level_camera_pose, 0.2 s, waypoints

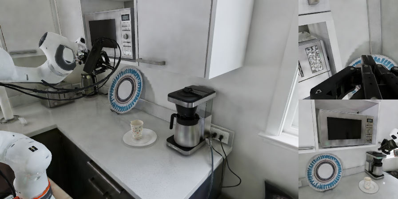R -206 186 977, 63 45 63, -42 88 -20, 0. Camera 684, 0 36 93, 100 1 0
R449546494563545563458588480000

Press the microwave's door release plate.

R451528504564517575487599489000
